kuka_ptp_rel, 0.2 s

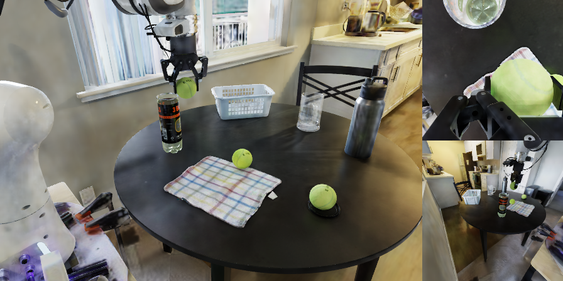R joints 36 -8 -26 -130 -1 126 128, 500 90 262, 2 3 -100, 90 -45 0, 65. Camera 13 -577 505, 59 67 -46, 74 -67 -3

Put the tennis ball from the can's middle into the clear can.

PTP_REL {A1 1.27, A2 0.84, A3 1.65, A4 2.00, A5 0.76, A6 -1.26, A7 -0.07}
GRIP(25.2)
